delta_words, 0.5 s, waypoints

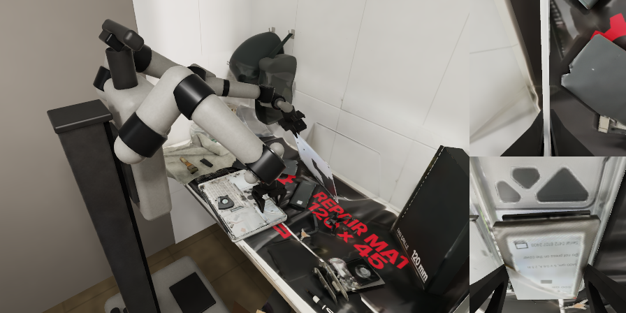R 131 762 780, 9 98 -18, 89 0 45, 67. L 268 626 1076, 40 92 -1, -89 38 -26, 4. Camera 802, 0 56 83, 100 0 0

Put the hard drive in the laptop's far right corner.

R away 1 tipaway 0 open 15 L right 0 close 4
